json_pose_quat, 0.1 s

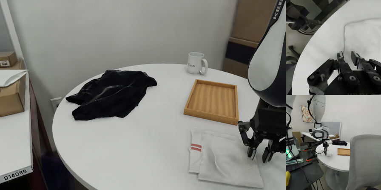R 337 -72 31, 0 0 -100, 63 78 0, 27. Camera 104 329 403, 82 -31 -48, -35 -94 0
{"arm": {"position": [0.337, -0.072, 0.031], "rotation": [0.002, 0.334, 0.942, 0.001], "gripper": 0.027}}

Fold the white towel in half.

{"arm": {"position": [0.339, -0.075, 0.017], "rotation": [0.001, 0.319, 0.948, 0.001], "gripper": 0.028}}
